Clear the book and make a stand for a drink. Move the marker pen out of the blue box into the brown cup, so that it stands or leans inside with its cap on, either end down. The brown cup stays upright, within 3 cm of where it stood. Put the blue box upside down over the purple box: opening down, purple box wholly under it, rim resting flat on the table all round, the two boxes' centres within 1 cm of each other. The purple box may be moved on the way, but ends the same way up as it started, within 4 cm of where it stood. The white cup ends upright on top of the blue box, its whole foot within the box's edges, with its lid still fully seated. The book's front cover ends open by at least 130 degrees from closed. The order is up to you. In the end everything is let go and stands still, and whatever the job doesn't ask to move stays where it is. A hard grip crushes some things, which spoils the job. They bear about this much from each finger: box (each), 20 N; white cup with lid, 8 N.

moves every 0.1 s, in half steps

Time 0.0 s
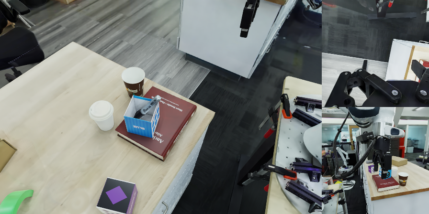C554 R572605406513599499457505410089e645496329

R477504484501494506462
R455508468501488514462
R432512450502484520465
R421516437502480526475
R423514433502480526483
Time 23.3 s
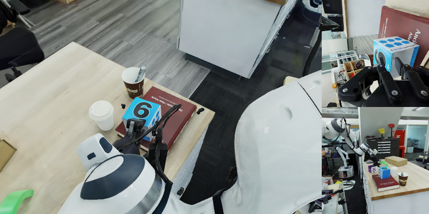C554 R486633331523545586487589457029e575544289

R501504494
hold
hold
hold
hold
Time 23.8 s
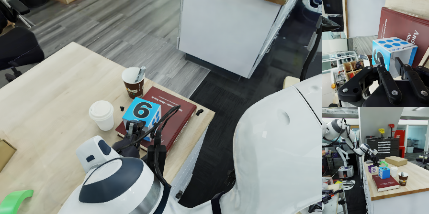C554 R486633330524545586488589457029e574545289

hold
R504502494502490494540
R507504487505482488540
R510504477512470481540
R512504471518460475540
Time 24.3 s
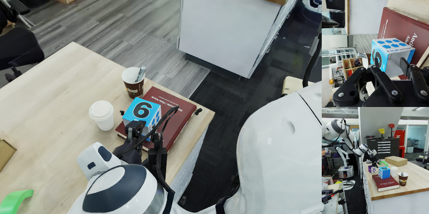C554 R487634328522543588495590457049e575545288

R515506467520454472540
R515508465521452470531
R513508467521450470522
R511508469519450469514
R512508471519450469505
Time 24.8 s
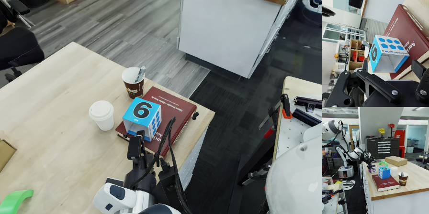C554 R490635320505528596523593472089e580545281

R512506471517450469500
R515506469515450469500
R517504467515450469500
R519502465513450467500
R521500466513450467500
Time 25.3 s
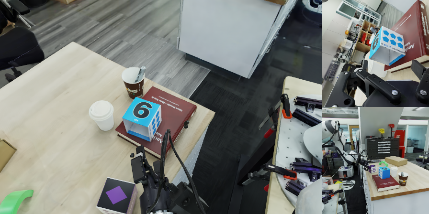C554 R491638313481515597548588496089e586543276

R521502464513450465500
R523502464513450465500
R523504464511450465500
R525506464511450465500
R527506464511450465500
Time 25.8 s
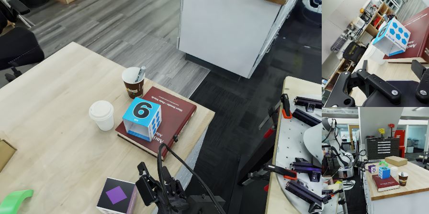C554 R493639305457510590562575521089e592538274

R527506464511452463500
R527506464513452463500
R525508462513452463500
R519510465511452461500
R513512467511452461500
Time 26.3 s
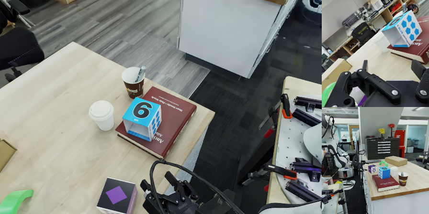C554 R494641297437511576567558547089e596533274

R504514472511452461500
R498516474513452461500
R496518476513452461500
R494520479513454461500
R494520479514454459500
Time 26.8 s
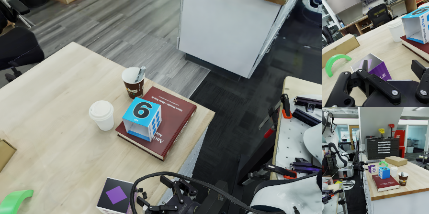C554 R490644291420518558560537571089e597529277

R494520479514454459500
R496520480514456459500
R498520480514456459500
R500522478516456459500
R502522478516454459500
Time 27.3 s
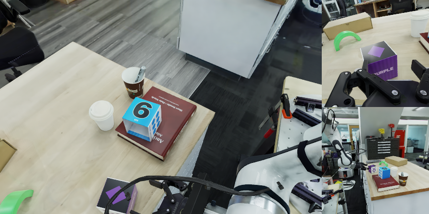C554 R484647286413528540546518587089e596526281

R505536484513460463500
R509546491511466467500
R510550495509472471500
R512542495506478476500
R512542495504484480500
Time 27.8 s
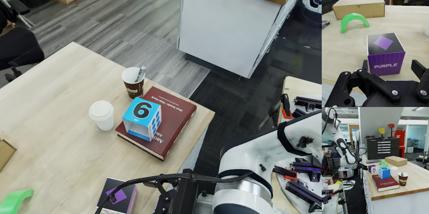C554 R482653285412540525529504596089e593525285

R512542495503486484500
R512544495501488486500
R514544495501488486500
R514544497499490486500
R514542497499492486500
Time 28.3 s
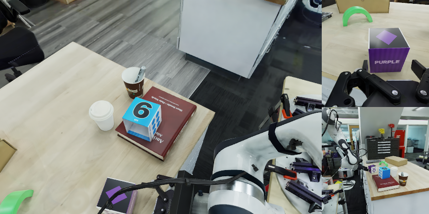C554 R481656284412541522525500597089e591527284

R514540497497492486500
R514534497497492488500
R516528497497494488500
R518524498495496490500
R520522498495496490500
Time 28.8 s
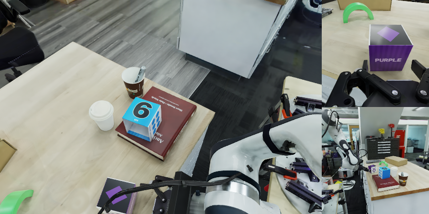C554 R480659284412543521523499597089e590529284

R520520498495496490500
R520520500495496490500
R518516502495498492500
R514510501496500496500
R510504501
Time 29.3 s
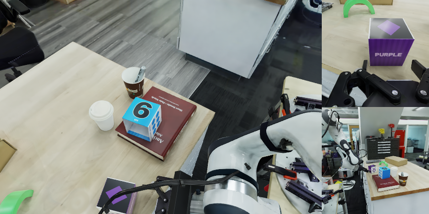C554 R482662284414547519521499598089e589529284

R508500501
R506498501
R504498502
R502496500
R502494500
R500494500
R500494500
R500494500
R500494500
R500494500
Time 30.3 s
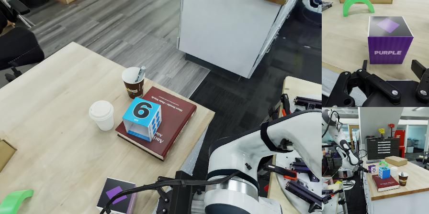C554 R483662284414547519521500598089e589529284

R500496500
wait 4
R498500500
R496500498
R496500498
R496500498
R488502501
R480504502
R472506504
R467508505
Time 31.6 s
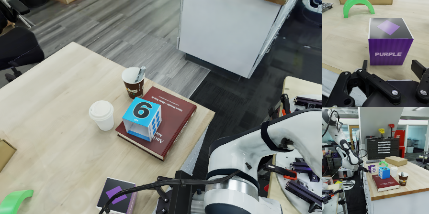C554 R482661284414547519521500598089e589529284

R467512507
R467516507
R467520505
R468524503
R474524502
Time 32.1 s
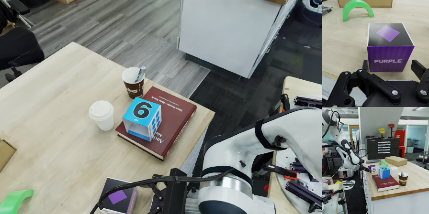C554 R479660285413545519522501598089e588530285

R480524500
R484522499
R486522499
R486520499
R490520499
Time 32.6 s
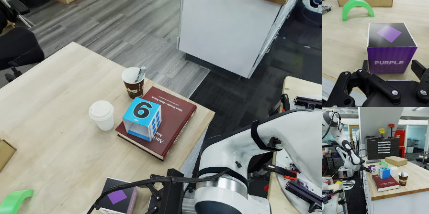C554 R477662286413546519522500598089e587531285

R492516499
R496510498
R500504496
hold
R502496498
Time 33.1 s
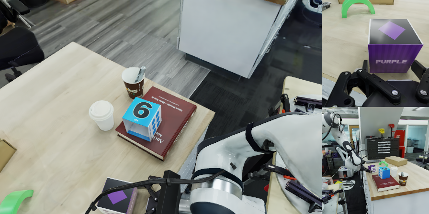C554 R476664285414547519521500598089e585533284

R502496500
R502496502
R502496502
R502496502
R502496502
R502496502
R502496502
R494502503
R484508505
R475514506
R467522505
R474522502
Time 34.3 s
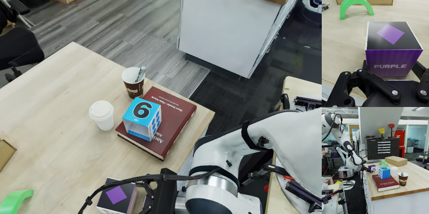C554 R474664287414547519522500598089e584533285

R480522498
R488520495
R493518493
R495516494
R495514494
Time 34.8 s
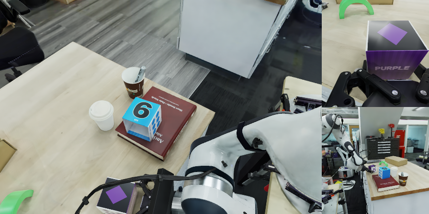C554 R472665287414547519522500598089e583535285

R494512496500500500492
R496510498500500500492
R498506498498500500494
hold
R503478490492508495500
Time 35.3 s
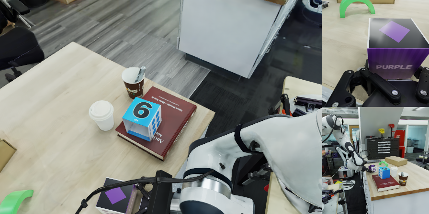C554 R471666286414547519521499598081e582536285

R504452480485516493500
R504448482485532493500
R503446488489544493500
R506454499492550495500
R510468501496552496500
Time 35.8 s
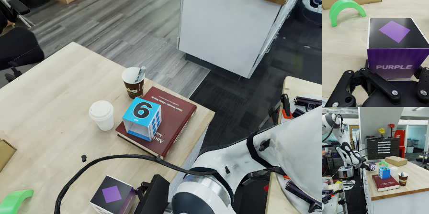C554 R470661283422553533543507590081e584534286

R512476505498554496500
R511478511500556496500
R509482513500556496500
R507486517501556494500
R506488523495554492500
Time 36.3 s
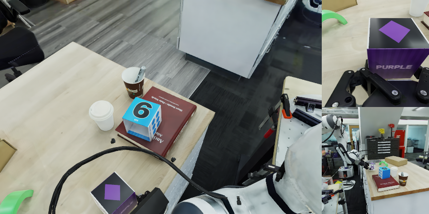C554 R471657283438556555571510570081e583535285

R506488525489552491500
R506484527479548490500
R508478529471542488500
R512474529463536487500
R518468530459532488500
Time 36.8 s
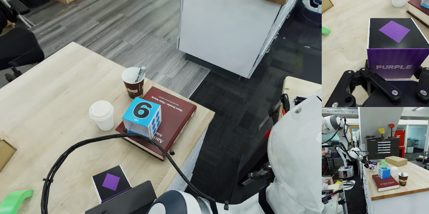C554 R468655286456569557587517546081e579535291

R522464524455530488500
R526464522453528488500
R534466521451526488500
R539468519451526488500
R542470520451524486500
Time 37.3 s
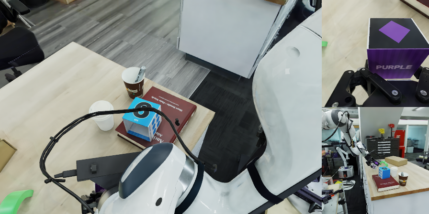C554 R466650290466584542593525526081e578529302

R545470518451524486500
R545472518451524488500
R545474518451524488500
R544478524451524488500
R546482530453522488500
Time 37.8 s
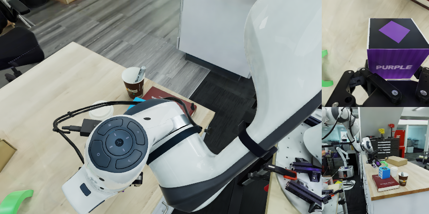C554 R466645294475595517597525501081e578523315

R545486538453522488500
R545490542453522488500
R544492544451522490500
R544494544451522490500
R545494542453520490500
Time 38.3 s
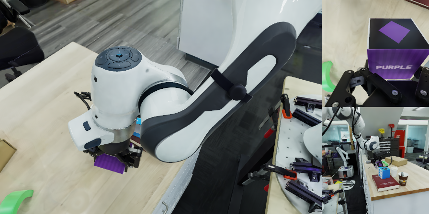C554 R466642304480597490596518478081e579520329

R543496536457518490500
R542496520466514493500
R541498510472510494500
R540502499475508492500
R539502495477506492500
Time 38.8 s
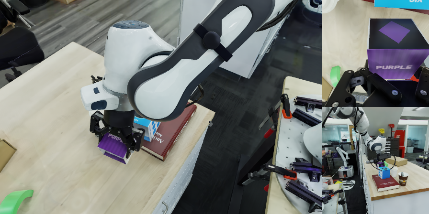C554 R467640313478593470592509462081e581520341

R537504495479506492500
R535508491483502493500
R535510489483502491500
R535510489483500491500
R535508489481500490500
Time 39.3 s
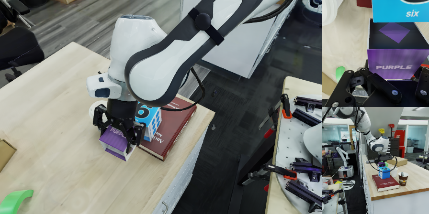C554 R467640316477590463590506457081e582520345

R533508487485498493500
R534508481489498493500
R532508475493496493500
R533508471495494492500
R533508471495494492500
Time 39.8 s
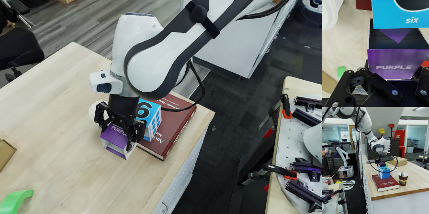C554 R468640318477589460589503455081e582520347

R532508473495494492500
R528508478497496494500
R521504486
R513500493
R508496501
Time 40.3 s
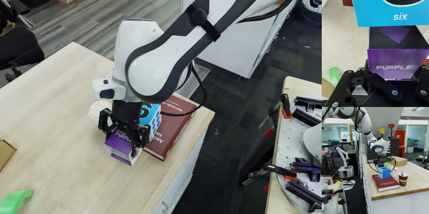C554 R471642314480588457590499457081e582520346

R504494504
R503494506
R501496506
R502498504
hold
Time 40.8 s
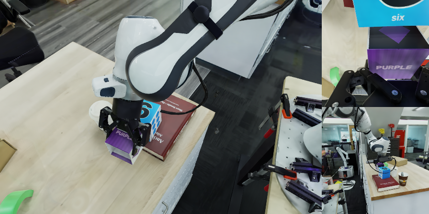C554 R471640315480588458590500457081e583519346

hold
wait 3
R500510502498498502500
R501516506498496502500
R501522508498494502500
R501524510496494502500
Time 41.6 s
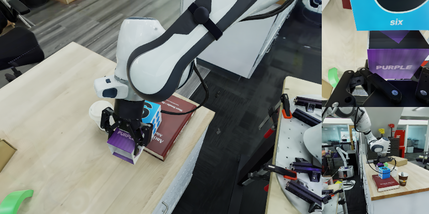C554 R473642315481588458591500459081e583519346

R497522508
R497520508
R495520508
R497520508
R496516506
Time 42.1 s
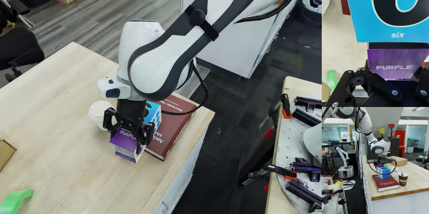C554 R474644317482588457592500460081e582520347

R494512503
R492508501
R492508499
R492506499
R490506497
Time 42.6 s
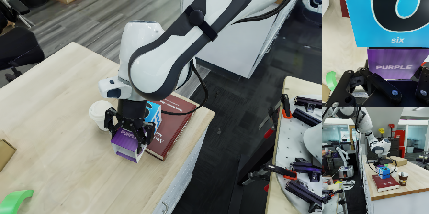C554 R474645318482588456592499460081e582521348

R490504499
R490502499
R488500499
R490500499
R494500499
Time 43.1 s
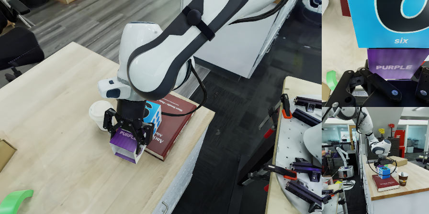C554 R473646317481587455592499460081e581522349

hold
hold
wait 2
R503500508
R507500515
R510500521
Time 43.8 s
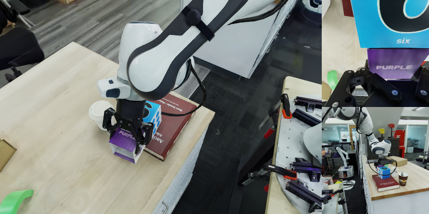C554 R473646318481587455592500460081e581522350

R514500527
R521500534
R527500538
R533498541504498494500
R535496539509498493500
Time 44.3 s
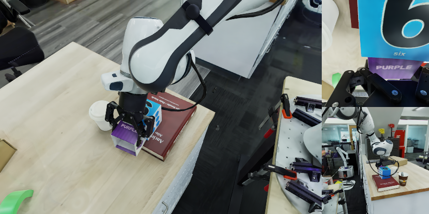C554 R473646325480587456591501459081e582522351

R537492537523498486500
R541488536536496479500
R538484525546500474500
R529478511551502472500
R518478498553504472500
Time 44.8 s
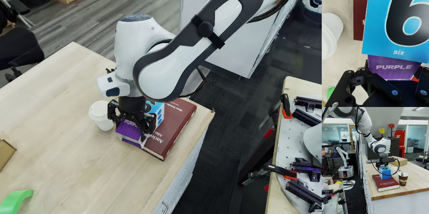C554 R476647329488596473593501462081e582520345

R511480491553504472500
R505482488552504474500
R501486488554502474500
R493490483554500476500
R488496479554498478500
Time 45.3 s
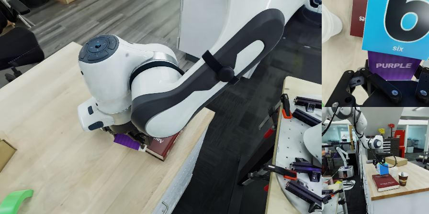C554 R477645322504600507594498466081e578521330

R482500474556494481500
R480502474556492481500
R479504466555488485500
R475506460555484489500
R476508456555482493500
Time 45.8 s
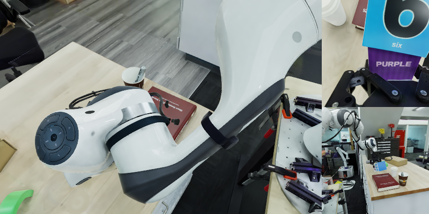C554 R476647311511592537597497478081e572531316

R476506452555480495500
R476506450553478494500
R474502450552476496500
R474506450552476500500
R474508448554474503500
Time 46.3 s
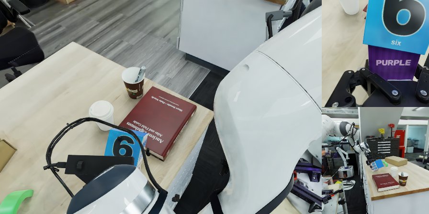C554 R474651298505578563600496497081e568545301

R476514448552474504500
R476516446551472508500
R478524454547474508500
R479524464543480510500
R480518478535486509500
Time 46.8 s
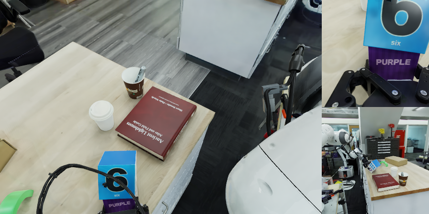C554 R473659285490560580599496516081e569560287

R481514492529492511500
R480514500521496510500
R481512506517498507500
R485508509515500507500
R487500511513500507500
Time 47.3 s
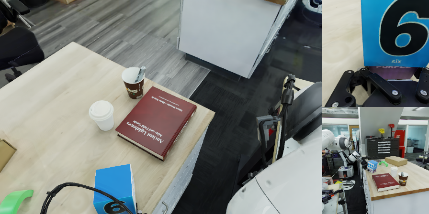C554 R472665283485553584598496520081e570571283

R489498509511500507500
R491496509510502505500
R493496509510502505500
R493498509510502505500
R493498509510500505500
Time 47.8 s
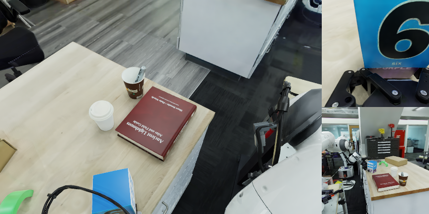C554 R471666283485552584598497519081e570574283

R495498510508500505500
R495498510508500505500
R495496510508500505500
R495496510508500505500
R495496510508500505500
R495496510506502502500
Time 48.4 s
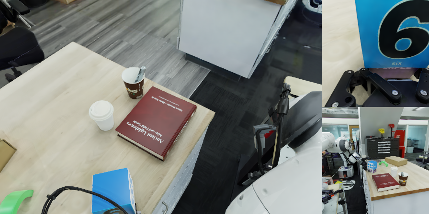C554 R471666284484550585598497520081e570575282

R497496508
R498498506
R500498504
hold
hold
